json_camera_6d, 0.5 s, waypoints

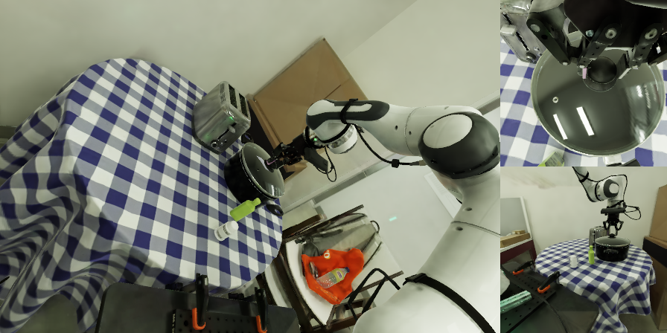R 89 -9 1022, -73 51 45, 65 32 69, 48. Camera 553, 73 -52 -45
{"arm": {"position": [0.089, -0.009, 1.022], "rotation": [-0.212, -0.799, 0.562, 0.646, 0.317, 0.694], "gripper": 0.048}}

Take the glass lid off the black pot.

{"arm": {"position": [0.125, -0.066, 0.925], "rotation": [-0.213, -0.798, 0.564, 0.648, 0.317, 0.692], "gripper": 0.007}}
